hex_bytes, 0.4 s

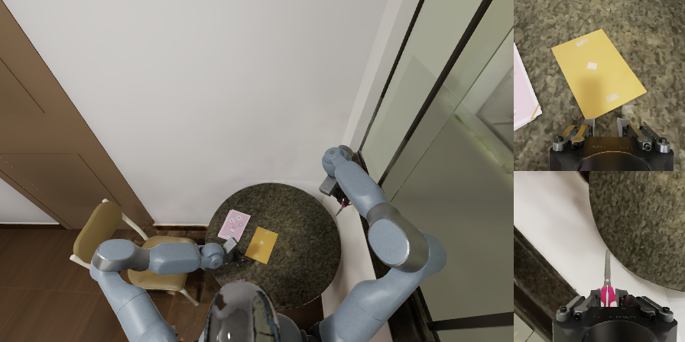R 354 831 562, 34 94 5, -67 20 71, 21. L -86 1168 475, 40 86 32, 63 0 -78, 33. Camera 1224, -2 74 68, 100 2 0

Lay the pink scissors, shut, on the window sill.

6AA6C180D7FC7E97E3FFF5A08C86A28867B9727AC8
